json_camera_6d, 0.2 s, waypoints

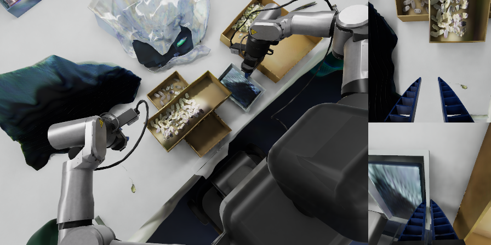R 289 -207 1029, 3 45 89, 65 -68 33, 8. L -225 44 837, 13 7 99, 66 74 -14, 35. Camera 1007, 0 -18 -98
{"right": {"position": [0.289, -0.207, 1.029], "rotation": [-0.756, -0.573, 0.316, 0.654, -0.683, 0.325], "gripper": 0.008}, "left": {"position": [-0.225, 0.044, 0.837], "rotation": [0.742, -0.669, -0.052, 0.658, 0.740, -0.139], "gripper": 0.035}}

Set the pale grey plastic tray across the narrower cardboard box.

{"right": {"position": [0.302, -0.211, 1.018], "rotation": [-0.684, -0.650, 0.331, 0.730, -0.610, 0.310], "gripper": 0.000}, "left": {"position": [-0.225, 0.044, 0.837], "rotation": [0.743, -0.668, -0.050, 0.657, 0.741, -0.139], "gripper": 0.036}}
